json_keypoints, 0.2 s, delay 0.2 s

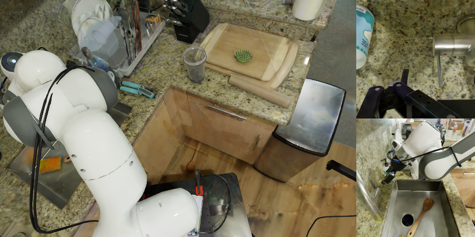R 629 544 320, 39 54 -75, -81 59 1, 89. Camera -30 -154 983, 49 7 -87, -12 -98 -15
{"arm": {"points": [582.3, 479.0, 409.3, 672.9, 511.5, 319.4, 585.4, 575.9, 320.2]}}

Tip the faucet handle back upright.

{"arm": {"points": [568.3, 463.0, 413.7, 658.7, 496.4, 324.0, 570.3, 559.5, 324.2]}}
